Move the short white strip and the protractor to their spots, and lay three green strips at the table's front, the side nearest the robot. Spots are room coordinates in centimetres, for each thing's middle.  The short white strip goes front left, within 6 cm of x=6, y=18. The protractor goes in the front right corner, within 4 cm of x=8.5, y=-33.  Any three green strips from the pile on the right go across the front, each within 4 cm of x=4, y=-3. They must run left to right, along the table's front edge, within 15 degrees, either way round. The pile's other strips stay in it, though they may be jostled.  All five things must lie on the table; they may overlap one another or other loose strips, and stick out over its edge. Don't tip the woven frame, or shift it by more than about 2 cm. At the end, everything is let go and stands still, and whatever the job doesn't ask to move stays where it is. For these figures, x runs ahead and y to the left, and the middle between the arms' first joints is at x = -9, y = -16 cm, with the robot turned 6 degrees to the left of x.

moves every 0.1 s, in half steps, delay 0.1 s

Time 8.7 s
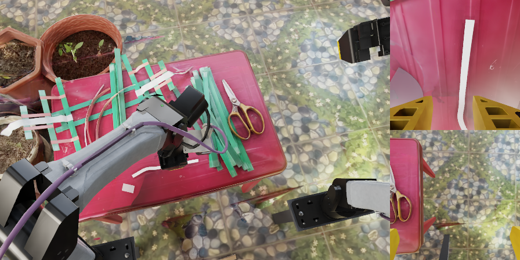C569 R585611337493588547598497520093 L488674298501600503520503402030

L497526482492508506500
L497526482492506504500
L495520484492506504500
L495516484492504504500
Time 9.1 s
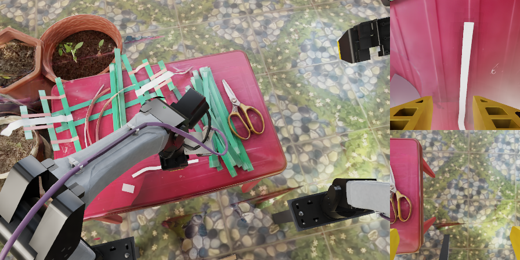C569 R585611337493588547598497520093 L489676298501600503518503402030

L496512486492504504500
L495512484492504504500
L495512484492504506500
L493512483492504506500
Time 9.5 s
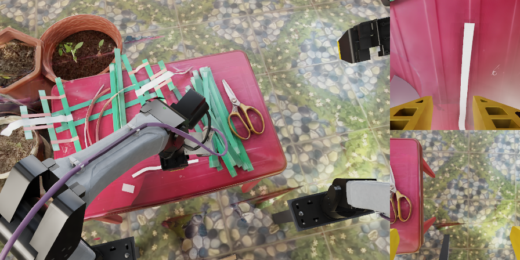C569 R585611337493588547598497520093 L489676298501600503517503402030

L495510484492504504500
L494506486492502504500
L495502488495502503500
L495500490
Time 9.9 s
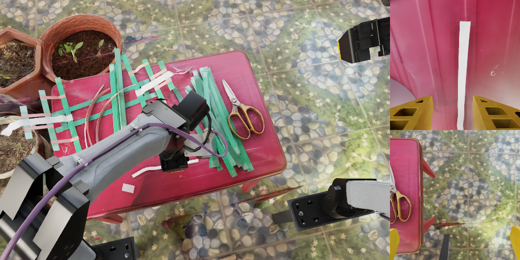C569 R585611337493588547598497520093 L489678297500600502516502401030

L497500491
L496500492
L497500495
hold
